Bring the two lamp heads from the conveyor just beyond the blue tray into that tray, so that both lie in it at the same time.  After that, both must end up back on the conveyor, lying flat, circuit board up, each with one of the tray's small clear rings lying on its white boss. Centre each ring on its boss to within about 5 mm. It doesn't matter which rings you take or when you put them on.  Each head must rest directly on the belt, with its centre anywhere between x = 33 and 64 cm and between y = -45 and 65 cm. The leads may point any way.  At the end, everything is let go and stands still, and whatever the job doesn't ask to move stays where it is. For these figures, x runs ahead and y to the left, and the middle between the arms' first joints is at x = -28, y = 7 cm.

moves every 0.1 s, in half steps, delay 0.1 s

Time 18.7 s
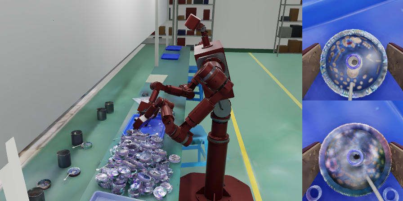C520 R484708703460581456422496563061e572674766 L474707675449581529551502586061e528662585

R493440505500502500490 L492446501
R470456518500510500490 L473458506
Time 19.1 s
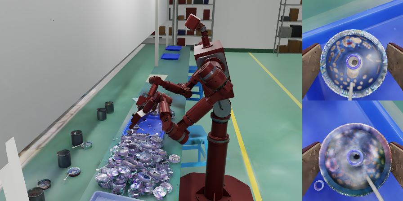C520 R480698706458581458426496567061e567671765 L470699675449581528551503586061e523658587

R410496561500532498490 L407496517500506498490
R401500569497534496490 L396496519500506498490
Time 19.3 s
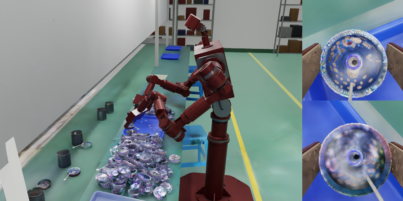C520 R471698712455581463433497574060e563669765 L461698676450582529553503585061e519655589

R395498571498536498490 L388496520499506496490
R399498569500536498490 L391498517499506496490
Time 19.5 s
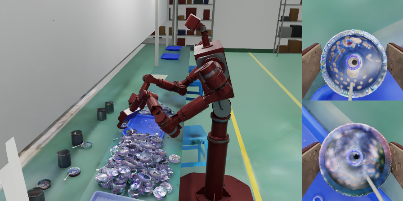C520 R460698719452582469444499583060e557666766 L449698678452583530555502583061e514649592

R400496567499534496490 L400494518500504498490
R419500556500526498490 L421502515502502498490
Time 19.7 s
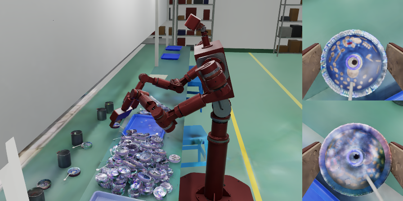C520 R449698727449582475456499590060e551661766 L437698680454583530557502582061e510644597

R434504546500520500490 L441506514502504498490
R460528528500514498490 L467528509
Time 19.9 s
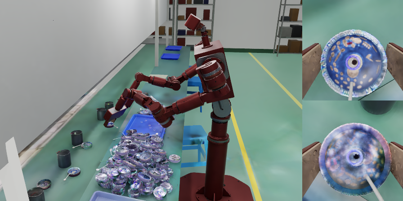C520 R441698733447583480464500593060e546657767 L429698681455584531559501581061e508639602

R482550513500506500490 L487546506
R493546505e506504487 L496542503
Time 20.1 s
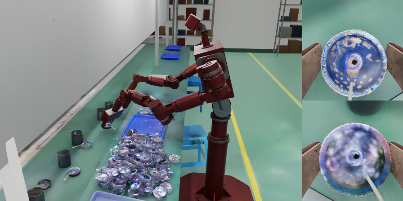C520 R437702736446582483469500595060e544655767 L426702682455584532559501581061e508638606

R500536502e508502485 L500528500
R502526500 L502520500
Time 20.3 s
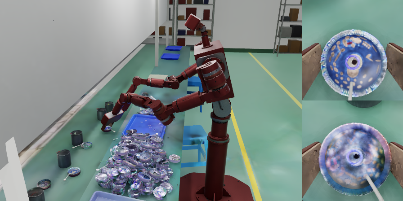C520 R436706736446582483469500595060e544655766 L426706682455584532559501581061e509639607

R500514498 L502514500
R500506498 L500506502
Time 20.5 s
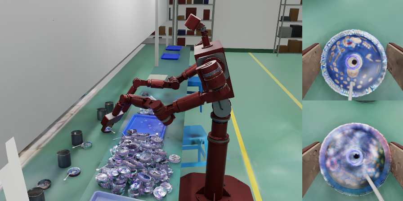C520 R436708736446582483469500595060e545656765 L426708682455584532559501581061e509640608

hold
hold
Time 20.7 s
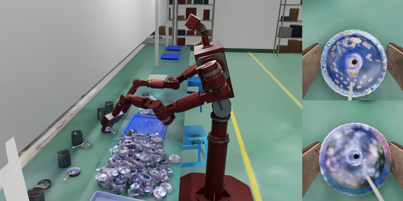C520 R436709736446582483469500595060e545656765 L426708682455583532559501581061e509640608

hold
hold
R500500500500500500514 L502502500500500500514
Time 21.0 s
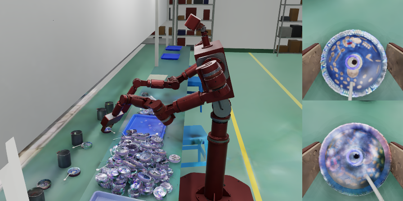C520 R436709736446582483469500595060e545656765 L426708682455584532559501581061e509640608

R500500500500500500514 L502502500500500500514
hold
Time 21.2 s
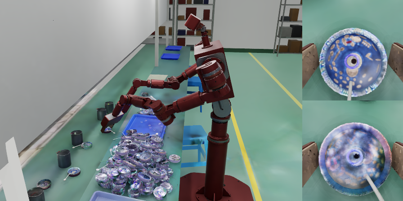C520 R436709736446582482469500595071e545656765 L426708682455584532559501581072e509640608

hold
hold
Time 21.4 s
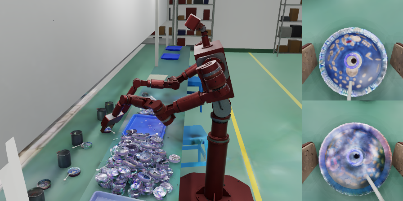C520 R436709736446582482469500595074e545656765 L426708682455584532559501581074e509640608

hold
R500488500 L500488500
R500478500 L500476500
R504458501 L502458498
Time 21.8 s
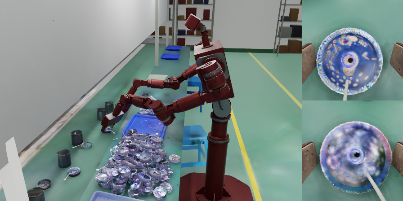C520 R436708736446582482469500595074e545656765 L427707683456584532559500580074e509640608

R507442503 L505444495
R521440507 L518438483
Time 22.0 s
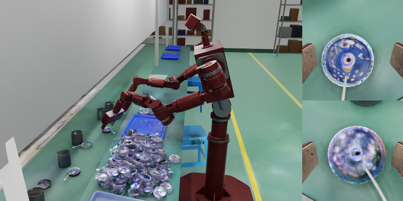C520 R437703736447583482469500595074e545656765 L428702683456584532560500580074e508639606

R536440511 L529438476
R531460508 L521458477
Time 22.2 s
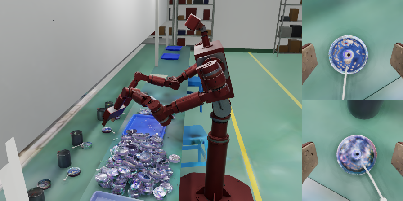C520 R439695736446582482468500595074e545656765 L430695681456584532560500580074e507638601

R519476507 L514474486
R509488505e505502489 L507488493
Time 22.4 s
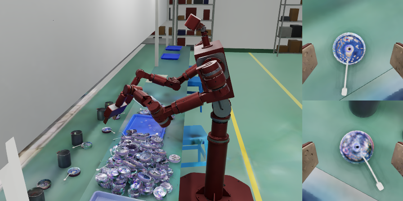C520 R443691737446582482468500595074e547657765 L432691679456584532560501580074e506638598

Re502498488
hold
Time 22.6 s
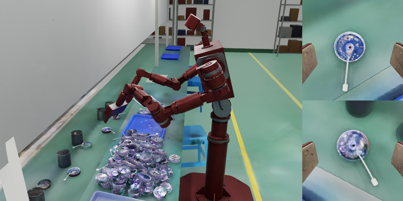C520 R443690738446582483469500595074e547657765 L433690679456583533560501580074e506638597

hold
hold
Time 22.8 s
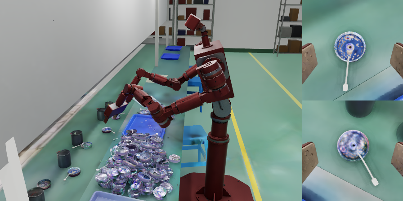C520 R443690738446582482469500595074e547657764 L433690679456583532560501580074e506638597

hold
hold
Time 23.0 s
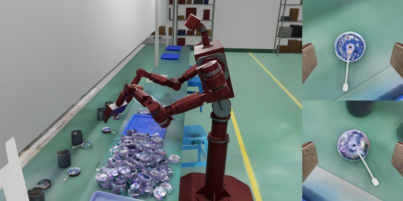C520 R443690738446582482469500595074e547657764 L433690679456583532560501580074e506638597

hold
hold
